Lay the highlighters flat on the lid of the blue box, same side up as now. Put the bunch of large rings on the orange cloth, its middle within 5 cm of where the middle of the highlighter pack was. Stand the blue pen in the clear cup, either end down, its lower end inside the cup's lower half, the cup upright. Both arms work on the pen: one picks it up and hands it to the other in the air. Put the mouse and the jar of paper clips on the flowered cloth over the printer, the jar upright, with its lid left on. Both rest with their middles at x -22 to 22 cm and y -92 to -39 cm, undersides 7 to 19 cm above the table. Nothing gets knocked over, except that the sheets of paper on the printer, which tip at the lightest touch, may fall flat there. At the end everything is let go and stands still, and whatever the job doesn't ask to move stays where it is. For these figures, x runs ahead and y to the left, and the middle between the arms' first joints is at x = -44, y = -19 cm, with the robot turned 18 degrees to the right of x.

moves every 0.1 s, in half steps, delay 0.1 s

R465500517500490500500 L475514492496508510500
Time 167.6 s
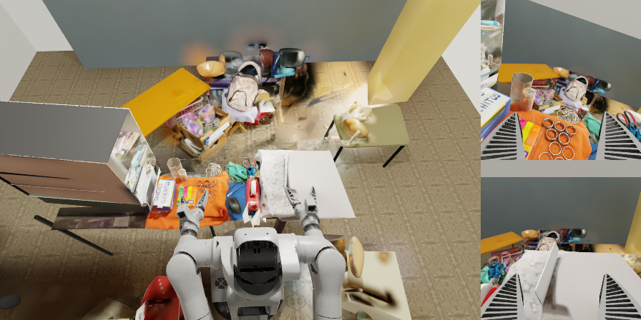C559 R572801390497535594600500503119e558762229 L441802384497538592594470516119e460757222

R432500536500480500500 L448528482493516521500
R397500552500470500494 L429542477491524529500e402492491
R379498562500464500494 L419550473489528533500e380480491
R370498564500464498493 L432542479491526531500
R371500563500466498500 L450530486494520523500
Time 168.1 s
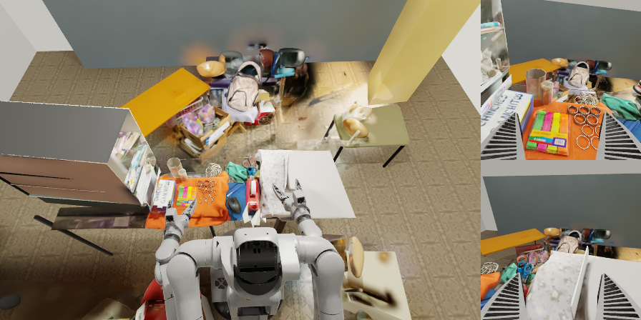C559 R550802400477537590597501524112e565776239 L425811378502545589600492502119e447756221

R372504555499468496493 L471516493496512512500
R372508551499470496495 L490504498499504504500
R371512544499472496493
R372518538499476496500
R375522533499480496493
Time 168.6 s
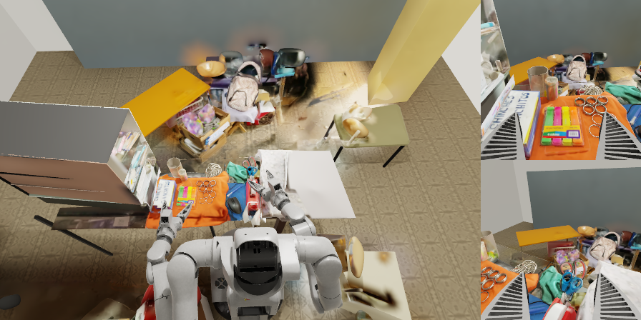C559 R516806411454540580587501549101e571795266 L420813376505547588600499495119e440754221

R378526529497482493500
R377530523497484493493
R377528523497484493500
R375530521497484495494 Le490492498
R375530523497486495500 Le490492498
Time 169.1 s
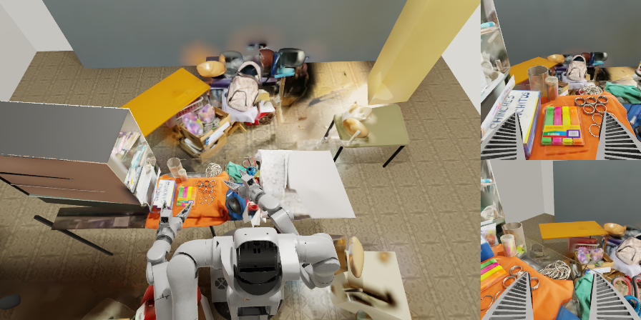C559 R480816415443545568577500564090e563800288 L419814376504547588600500495119e440754221

R373530520497486495493
R371528520497484495495
R371528522497484495493
R369524524497486495500
R373520520497486495494
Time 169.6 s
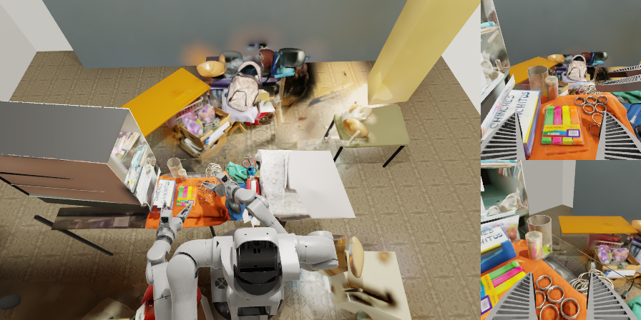C559 R451825417437551558568500573080e551799303 L420814376504547588600500495119e439753221

R378518519498486498500
R402512517498488498500
R423508510498490500500
R457496505
R480494501
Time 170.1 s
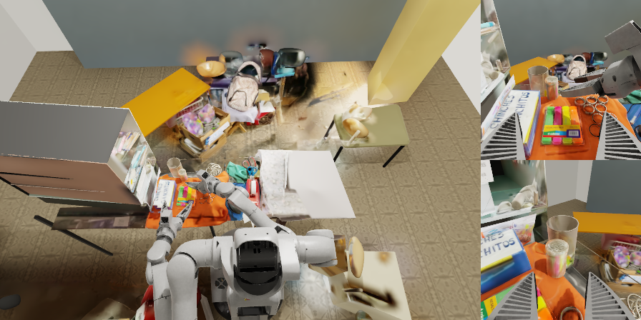C559 R428831420433554551561500579075e538794315 L420814376504547588600500495119e439753221

R492494499
R494496497
R494494497
R494496497
R496496497
R496496499
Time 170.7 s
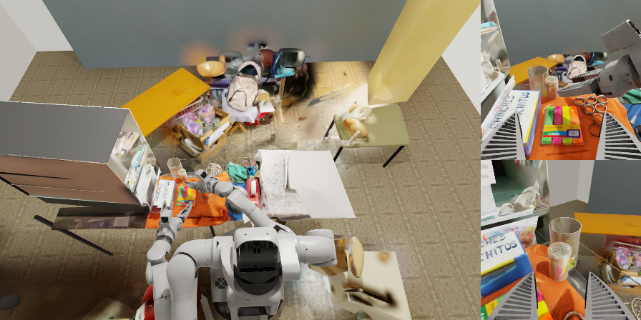C559 R427830420433554551560501580075e537793316 L420814376504547588600500495119e439753221

R498498500
hold
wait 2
R477518517
R454536533
R447540542
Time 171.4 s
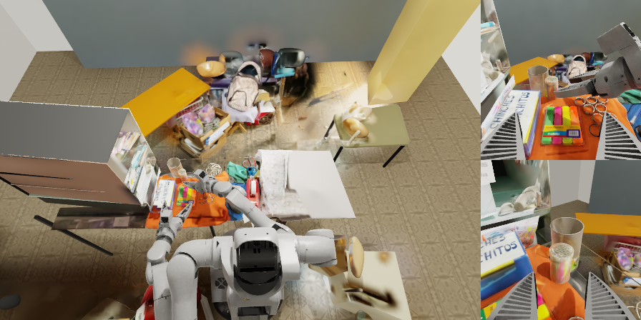C559 R422834422432554550560501580075e535791318 L420814376504547588600500495119e439753221

R450534547
R463522539e479470545
R475512528e492478539
R493504521502502498460
R502500514502502498460
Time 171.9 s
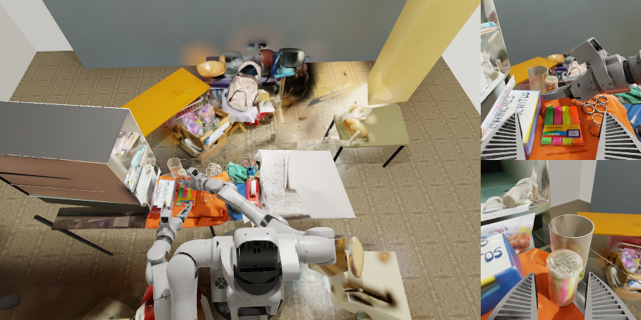C559 R414840429432554550560501580057e529785325 L420814376504547588600500495119e439753221

R501496504502500500478
R501498504500500500489
R502500502500502500489
R502500502500502500489
R506472501
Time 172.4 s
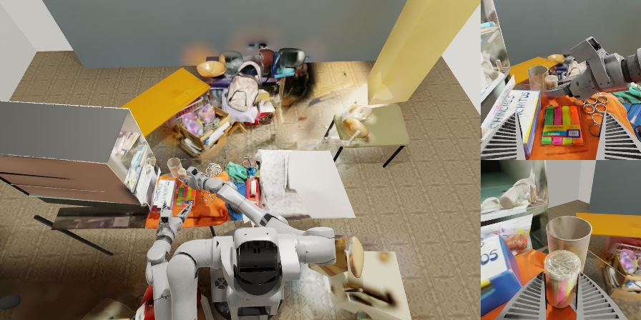C559 R413840430432554550560501580046e529785326 L420814376504547588600500495119e439753221

R508444499
R516444501
R520458499e522508514
R516482499e518506513
R511496506
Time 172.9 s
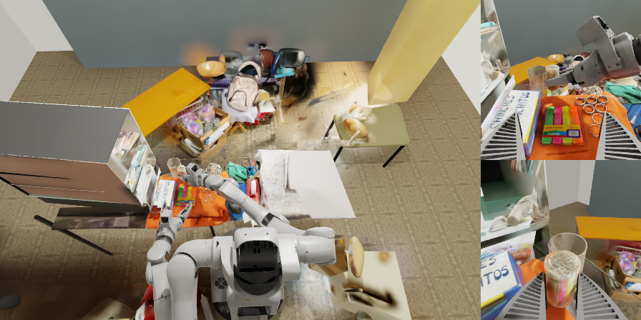C559 R415829429432553550560502580046e531786327 L420814376504547588600500495119e439753221

R506504503
R504504501
R504504501
R504504501
R504502501
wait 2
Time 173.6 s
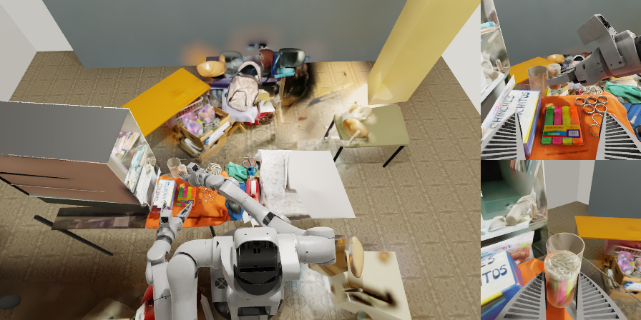C559 R416829429432554551560501580046e532786327 L420814376504547588600500495119e439753221

hold
R532480503502502500490
R562460506504506503490
R595442511505510507490
R614434508505512507490
R624434508505514507490
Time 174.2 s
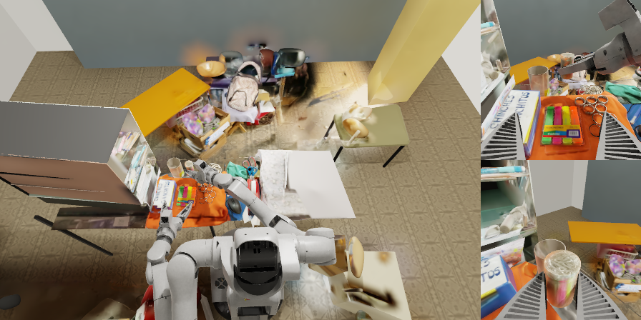C559 R433816432434549557565500576046e540792324 L420814376504547588600500495119e439753221

R625438506505514507490
R631450507503514505490
R633458507503516505490
R634470509501516504490
R635480507500516502490
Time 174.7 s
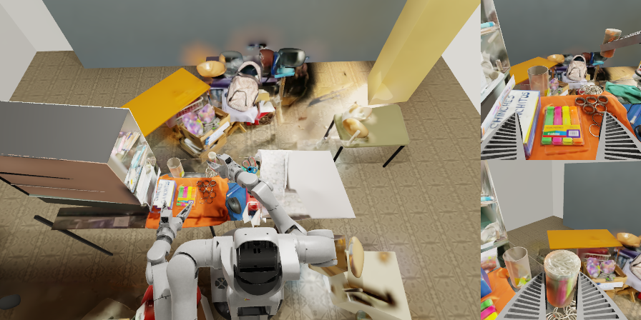C559 R466802436441543568575500566046e554798318 L420814376504547588600500495119e439753221

R638490510500516500490
R636496509500516500490e556512477
R636502511498516500490
R640502514498518500490
R636500511498518500490
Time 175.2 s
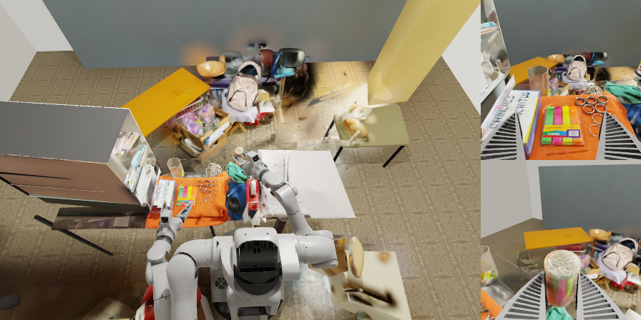C559 R502799441453543577585500552046e566800312 L420814376504547588600500495119e439753221

R634500509498516500490
R634500511498516502490
R634500513500516502490
R632500513500516500490
R631494515500516500490
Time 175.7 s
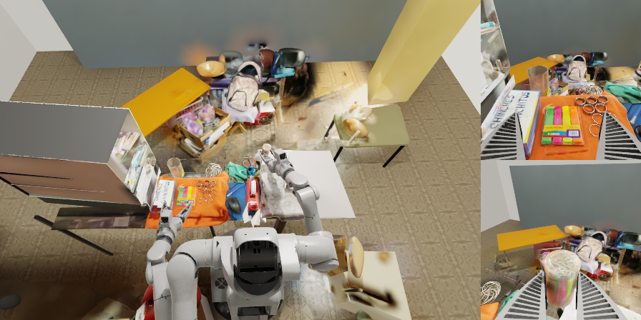C559 R535798445465543583592500539046e574800309 L420814376504547588600500495119e439753221

R631492515500516500490
R633496517500518502490e547492499
R631514517498518502490e547490495
R635528519496518497490
R601574516490516498490
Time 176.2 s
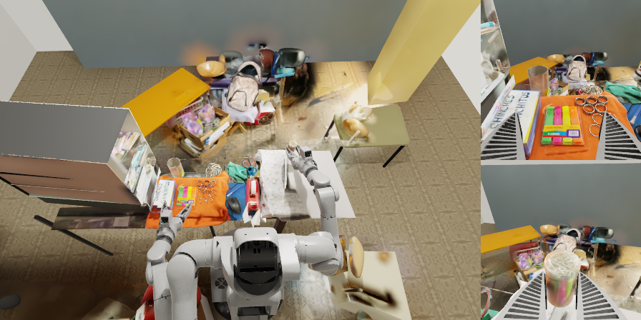C559 R573799450480545587598500522046e584799307 L420814376504547588600500495119e439753221

R571608513486514498490
R541626509486510498490
R525626508486508498490
R512590504492506499490
R504548501
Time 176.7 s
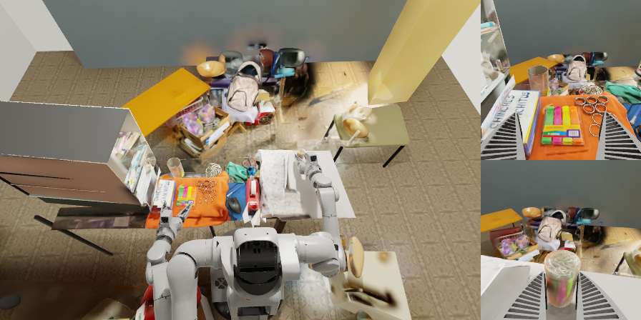C559 R584827452489554583599500513046e585799304 L420814376504547588600500495119e439753221

R500518500
R500506500e509498495
hold
hold
R496500501
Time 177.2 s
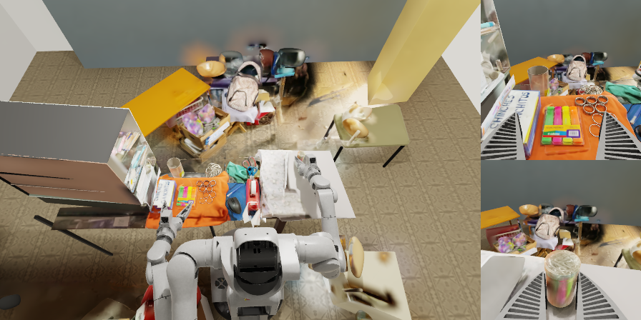C559 R585829452490554583599499512046e585799303 L420814376504547588600500495119e439753221

R496500501
R496500501
hold
hold
hold
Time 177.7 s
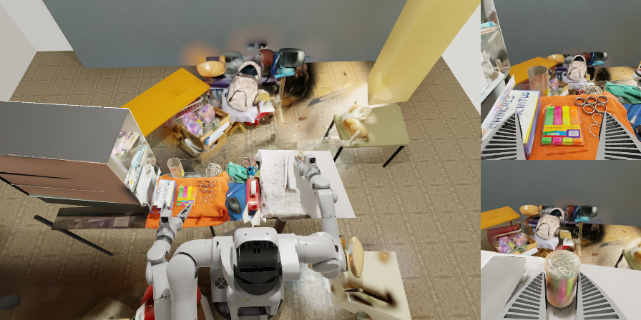C559 R584829452489554584599500513046e585799303 L420814376504547588600500495119e438754221

hold
R500500500500500500528 L506506511492500501500
R500500500500500500528 L512512524486500502500
R500500500500500500520 L519512535484502501500
L518512539484502501500
R503478466504494503500 L518510541483500503500
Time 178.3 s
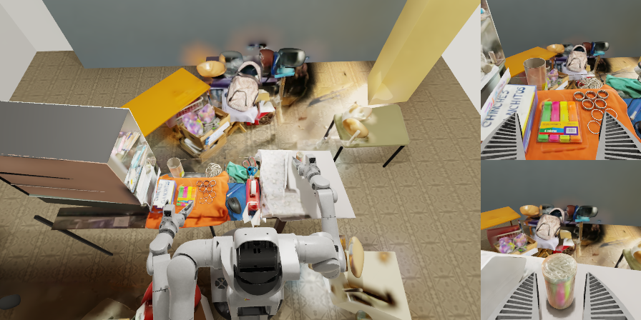C559 R584829452489554584599500513071e586799299 L422818381504557582600499496119e430762229

R508458435510488504500 L516506541483500503500
R502434409514484502500 L518504537486502502500
R486424397516480503500 L514502537488502502500e455560592
R471416404516480503500 L511500530489500502500e459540579
R463420415512482502500 L502502525491500503500
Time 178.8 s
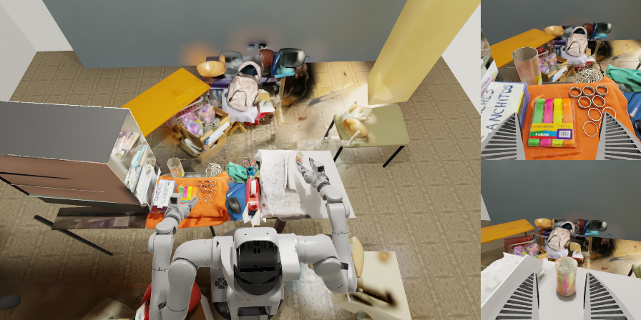C559 R583810433476542587597500526071e591796283 L427821388504568573600499496119e419776248

R468434436510486504500 L499502520493500503500
R477450454508490501500 L497504518493500503500
R490476476504494501500 L499506516491500503500
R496492489 L499506516491500503500e443478552
L499508520489500504500e446480560
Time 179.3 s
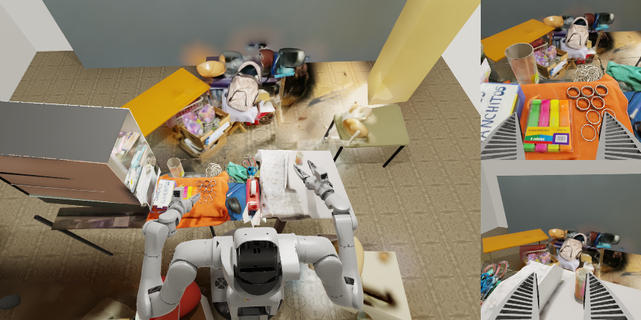C559 R577800424469537588594500534071e593792272 L428823392503573568600500496119e406774261

L500508524489500504500
L495510532485500504500
L495516532481500503500e423428591
L479520529481498505500e419402588
L471528520479500507500
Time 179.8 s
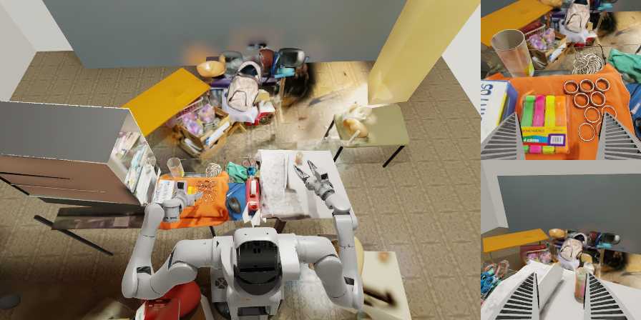C559 R578800424469537587594500534071e593792272 L430828396503583556600500496119e392764279

L468530513479500505500
L468522513483498505500e466416563
L478508511491498503500e478436537
L489496508
hold
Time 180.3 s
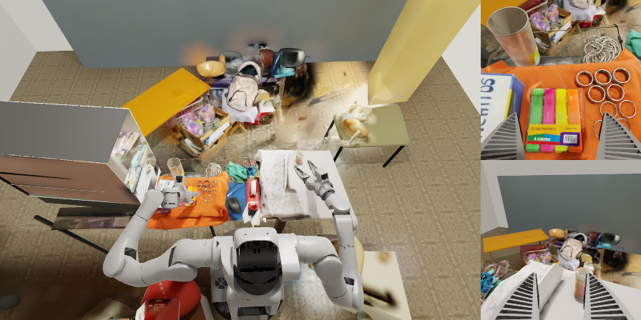C559 R578800424469537587594500534071e593792272 L424834398500589545600502496119e384749292

hold
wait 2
L497518508
L490538513
L488544510e497486508
L493542507500502502500e493474509
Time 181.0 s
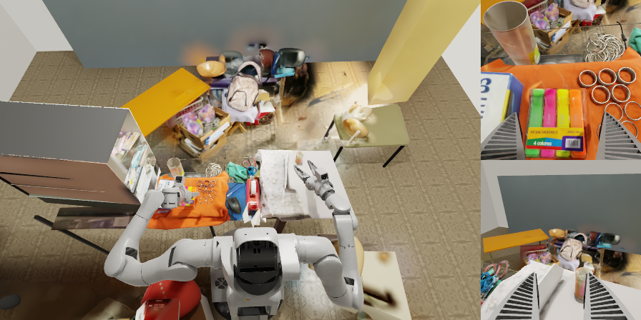C559 R578800424469537587594500534071e593792272 L424838399501589545600501496119e384750292

L492538501
L494534499
L496518501502500500479
L498506502500500500479
L498502500500500500490e498490502
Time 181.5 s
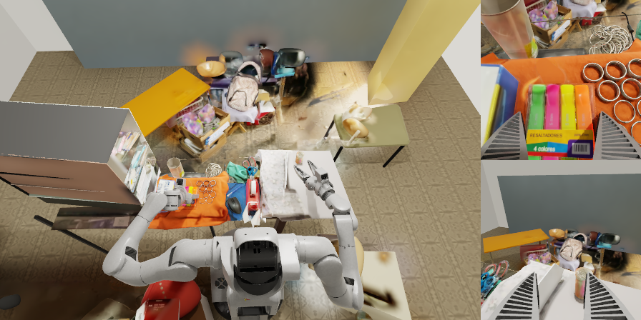C559 R578800424469537587594500534071e593792272 L423845400501589545600502496109e383748293

L498502500500500500490
L498502498500500500490
L502468502502500500490
L507434507506500501490
L511412518508502501490
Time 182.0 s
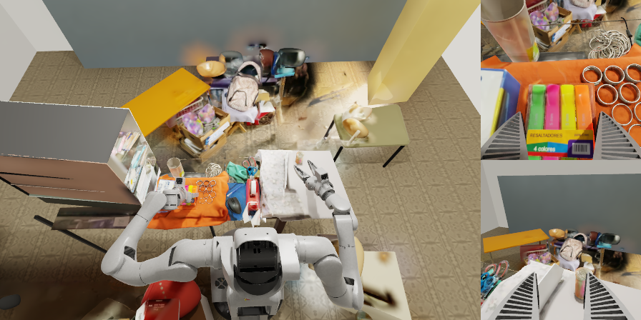C559 R578800424469537587594500534071e593792272 L423838402501588547600501497109e383745294

L513408522506502501490
L506420525506502503490e491446517
L504434525508502503490e494450513
L502466512
L502492500
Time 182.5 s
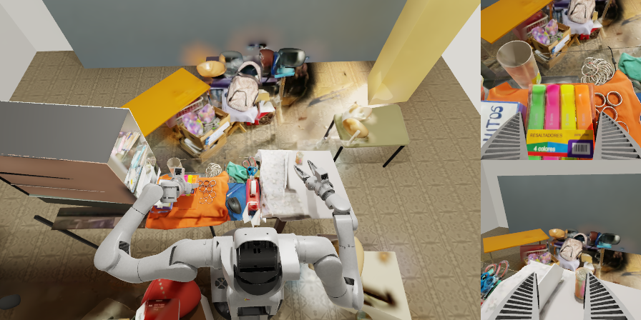C559 R578800424469537587594500534071e593792272 L426822406501586551600502496109e381737295

hold
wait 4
L465498501
L431498499498500502490
L396510492493498503490e500500474
L380510489491498503490e500494476
